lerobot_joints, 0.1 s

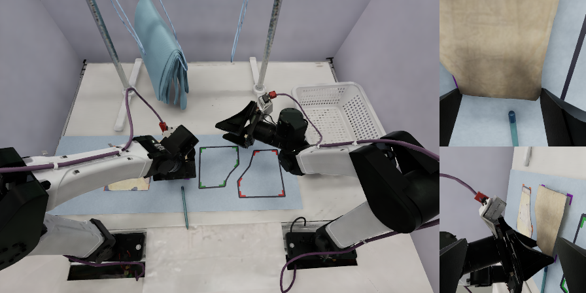R joints 24 98 33 54 -36 68, 315 -26 148, 48 86 -15, 16 -26 -95, 90. L joints -43 90 47 -32 -15 -47, 217 126 28, 35 1 -94, 9 -100 2, 77. Camera -10 7 692, 44 -3 -90, -1 -100 3
{"right_j1.pos": 23.9, "right_j2.pos": 98.2, "right_j3.pos": 33.2, "right_j4.pos": 54.2, "right_j5.pos": -36.4, "right_j6.pos": 68.2, "right_grip.pos": 99, "left_j1.pos": -43.2, "left_j2.pos": 90.4, "left_j3.pos": 47.0, "left_j4.pos": -31.5, "left_j5.pos": -14.7, "left_j6.pos": -46.6, "left_grip.pos": 84}

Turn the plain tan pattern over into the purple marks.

{"right_j1.pos": 23.9, "right_j2.pos": 98.2, "right_j3.pos": 33.2, "right_j4.pos": 54.2, "right_j5.pos": -36.4, "right_j6.pos": 68.2, "right_grip.pos": 100, "left_j1.pos": -43.6, "left_j2.pos": 90.4, "left_j3.pos": 46.4, "left_j4.pos": -31.9, "left_j5.pos": -16.0, "left_j6.pos": -47.2, "left_grip.pos": 40}
